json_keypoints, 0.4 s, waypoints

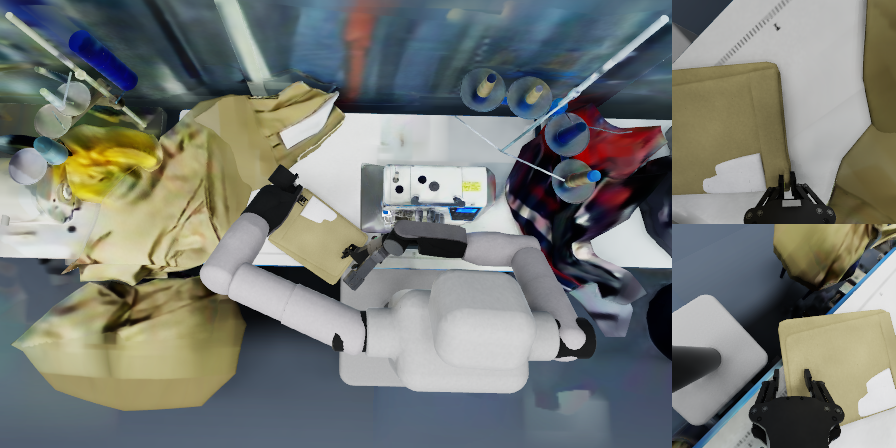R 177 214 26, -17 47 -86, 67 70 25, 38. L 380 388 26, 11 -8 -99, 60 80 0, 9. Camera 79 250 1416, 15 1 -99, 3 -100 0
{"right": {"points": [197.1, 156.7, 129.6, 157.4, 193.2, 18.5, 196.4, 233.9, 33.2]}, "left": {"points": [366.9, 398.0, 144.4, 389.0, 399.8, 25.6, 371.4, 376.2, 25.6]}}

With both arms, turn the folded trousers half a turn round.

{"right": {"points": [196.4, 156.8, 129.0, 169.8, 208.2, 23.4, 183.1, 222.2, 28.8]}, "left": {"points": [366.9, 397.2, 144.5, 386.2, 395.5, 25.6, 374.2, 379.5, 25.6]}}
